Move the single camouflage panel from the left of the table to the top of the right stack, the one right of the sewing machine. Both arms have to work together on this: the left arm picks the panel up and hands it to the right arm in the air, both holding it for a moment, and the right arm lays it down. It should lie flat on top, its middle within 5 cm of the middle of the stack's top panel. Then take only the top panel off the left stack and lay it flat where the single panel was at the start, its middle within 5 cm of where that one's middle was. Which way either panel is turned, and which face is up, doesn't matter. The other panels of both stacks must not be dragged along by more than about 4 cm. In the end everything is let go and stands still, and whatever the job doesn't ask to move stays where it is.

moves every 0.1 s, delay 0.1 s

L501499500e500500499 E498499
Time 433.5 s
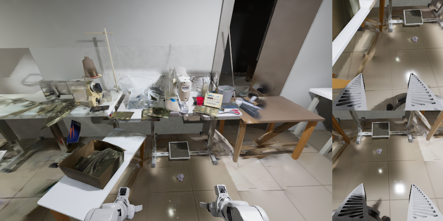C531 R562717348499586551600501500119e551612230 L445719345499588547600500500119e435611229 E500530

L502499501501499498500e499500499
L504497502502498496500e497499497
L504495504503497494500e495499495
L504493506503496492500e494498494
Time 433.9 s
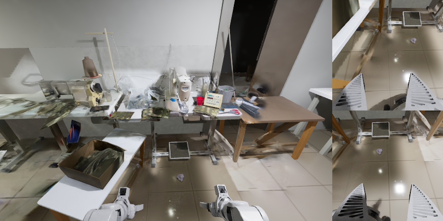C531 R562717348499586551600501500119e551612230 L447718345503587548600496502119e434611228 E500530

L504491507504495491500e493498493
L505488509506494489500e492497491
L503484510506492488500e491496489
L500481512506491488500e490496489
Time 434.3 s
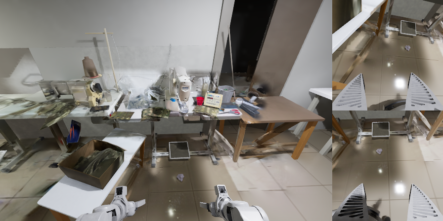C531 R562717348499586550600501500119e551612230 L450714349512583554598481509119e431610226 E500530

L497476514507490487500e489495489
L493473515508489486500e488494487
L489469515508489486500e488494486
L484466516508488485500e488493487
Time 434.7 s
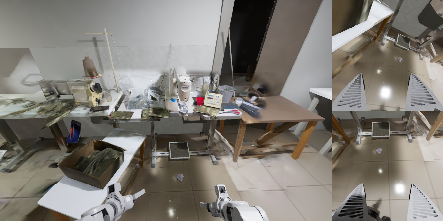C531 R562717348499586550600501500119e551612230 L450704355520574564589460520119e427608221 E500530

L480462516509487485500e488493486
L475460515509486485500e487492486
L471459514508485485500e487491487
L466458513507485485500e487491488
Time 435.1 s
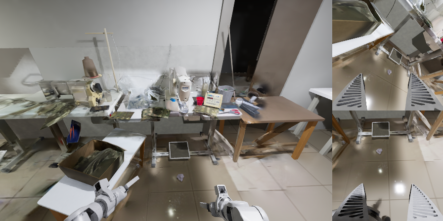C531 R562717348499586550600501500119e551612230 L443687362522561576572437529119e422605216 E500530

L463458512508486485500e488491488
L460458510508486485500e488491488
L460460507507486485500e488490488
L459462505506486486500e489490489
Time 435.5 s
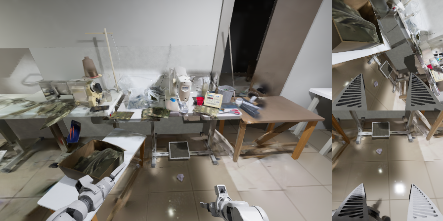C531 R562717348499586550600501500119e551612230 L429670367518547586549419533119e418602212 E500530

L458465503505487486500e490490490
L459467502505487487500e490491491
L462470500504488488500e491491491
L464474498504490488500e492491492
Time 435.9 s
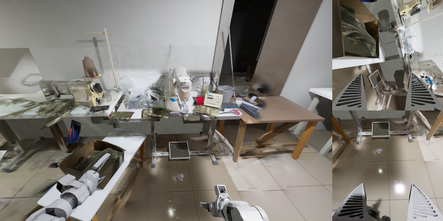C531 R562717348499586550600501500119e551612230 L414655369511537592525409533119e414598208 E500530

L467477498503491489500e492492493
L472481498502492491500e493493494
L476484497502493493500e494494495
L480488497502495494500e496495495
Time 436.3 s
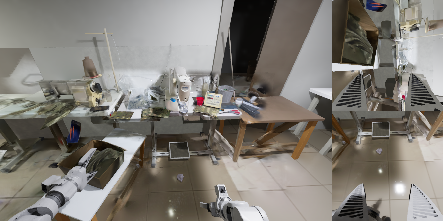C531 R562717348499586550600501500119e551612230 L402646369505532595507405531119e411596206 E500530

L485492498501496495500e497496497
L491496498500497497500e498498498
L495499498e499499498
L498500499
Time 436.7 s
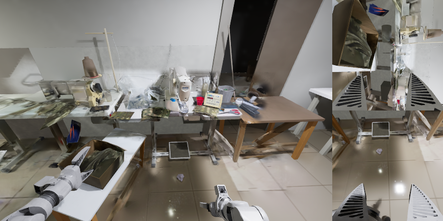C531 R562717348499586550600501500119e551612230 L397643368502530595500405530119e410594205 E500530

hold
hold
hold
hold
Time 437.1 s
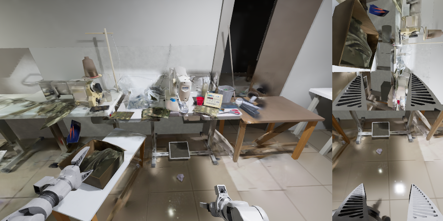C531 R562717348499586550600501500119e551612230 L397643368502530595500405530119e410594205 E500530

hold
R495499500501500501500e500500498
R480497500502498505500e501499493
R458495497504497510500e501499486
R437490493506495516500e502497479
R421483487507494521500e503496472
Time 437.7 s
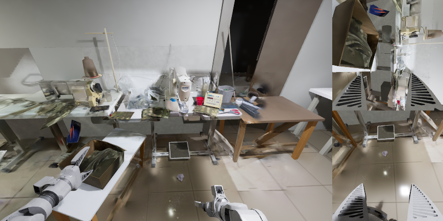C531 R551715349490583554599510503119e551611227 L397643368502530595500405530119e410594205 E500530

R411472482508495525500e504494467
R406460477509496528500e504491463
R408448472509498531500e505489460
R416435468508500533500e505486458
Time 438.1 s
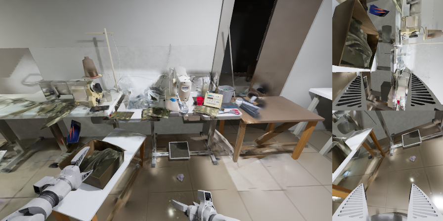C531 R514701343458566562589545513119e552608214 L397643368502530595500405530119e410594205 E500530

R429425466508503534500e506483456
R444419467507506535500e506480456
R465419469505509534500e506477457
R485422473503512532500e506475459
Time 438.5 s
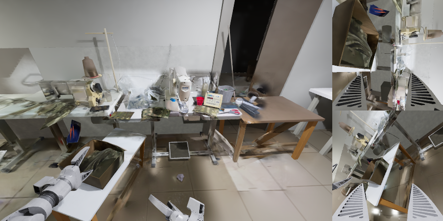C531 R487670332437532571558580515119e554602198 L397643368502530595500405530119e410594205 E500530

R502430476501514530500e506473461
R517441479500516527500e506472464
R527454482498517523500e506472468
R533467483496517519500e506474472
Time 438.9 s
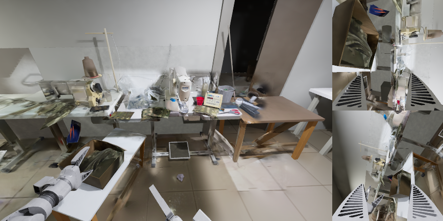C531 R488643325446505584523597509119e556592184 L397643368502530595500405530119e410594205 E500530

R534478484496515516500e505476476
R531487486496513512500e504480482
R524493489497510508500e503485487
R515496492498506505500e502490492
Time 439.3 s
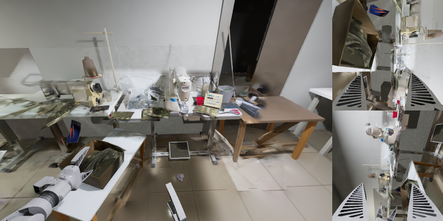C531 R501635319463501593504600501119e558584176 L397643368502530595500405530119e410594205 E500530

R506498495499502502500e501495496
R501497498
R500498499
hold
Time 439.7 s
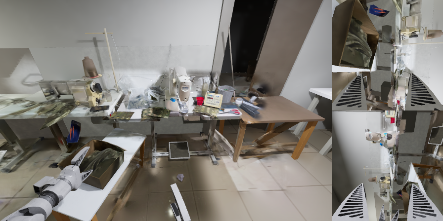C531 R503635318467501594501600500119e558582175 L397643368502530595500405530119e410594205 E500530

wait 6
B505500501
B510499502
B515499502
B519499501
B521498501
B522498501
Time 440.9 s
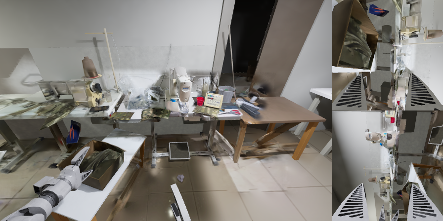C530 R503633320466501594501600499119e558580177 L396640370501530595499405530119e409592207 E500530

B523498502
B523498502
B523497502
B523497502
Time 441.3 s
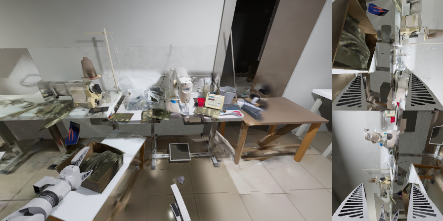C531 R506636318466501594501600499119e561584174 L400644368502530595499405530119e413596204 E500530

B523497501
B523497501
B523497502
B523497502
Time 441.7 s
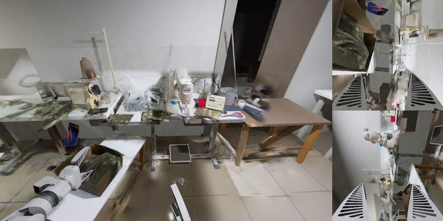C529 R508625322464501593501600499119e567572179 L400633369499530595499405530119e418584206 E500530

B522497502
B522497502
B522497501
B522498501
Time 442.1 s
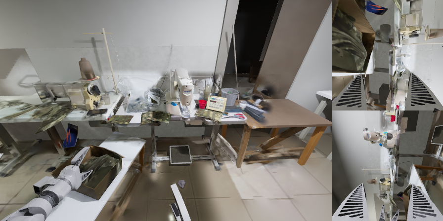C531 R505634319467501594501600499119e559581175 L399642370502530595500405530119e411593206 E500530

B523498502
B523498502
B523497502
B523497501
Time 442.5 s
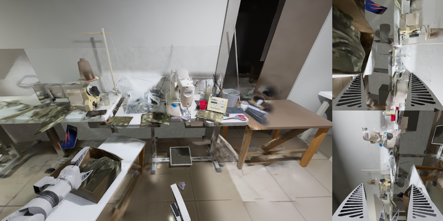C530 R508633322465501594501600499119e564581179 L401641371500530595499405530119e416593208 E500530

B523497501
B523497502
B523497502
B523497502
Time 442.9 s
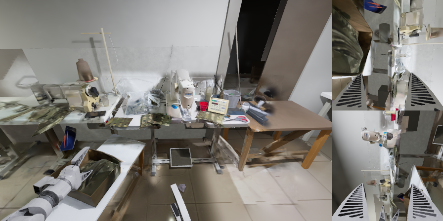C530 R506633323466501594501600499119e561580179 L399641373501530595499405530119e413592209 E500530

B523497502
B522497502
B522497501
B522497501
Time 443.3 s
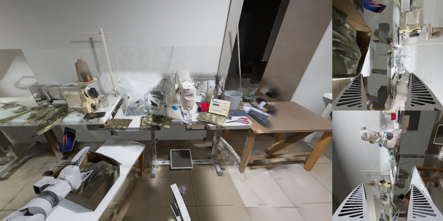C531 R507636316467501594501600499119e561583172 L401644367502530595500405530119e413595203 E500530

B523497501
B523497502
B523497502
B523498502
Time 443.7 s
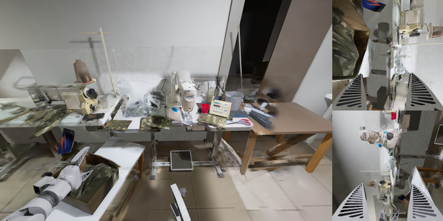C531 R508634317467501594501600499119e562581173 L402642368502530595500405530119e414594204 E500530

B523498502
B523498502
B523497501
B523497501
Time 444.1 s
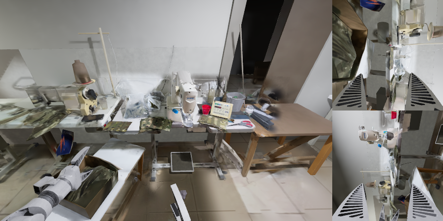C530 R507633321468501595501600499119e560580177 L401641372503530595500405530119e412592209 E500530

B522497502
B522497502
B522497502
B522497501
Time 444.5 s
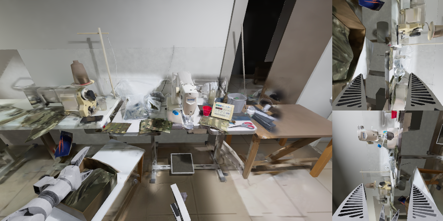C529 R506632320467501594501600499119e561580176 L400640371502530595500405530119e413592207 E500530

B523497501
B523497501
B523497502
B523497502
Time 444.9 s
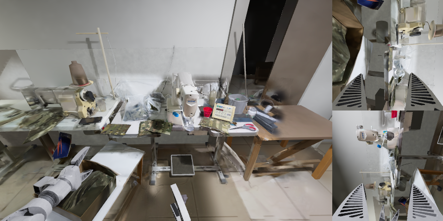C530 R504632323466501594501600499119e560579180 L397640373501530595499405530119e411591210 E500530

B523497502
B523497502
B523497502
B523497502
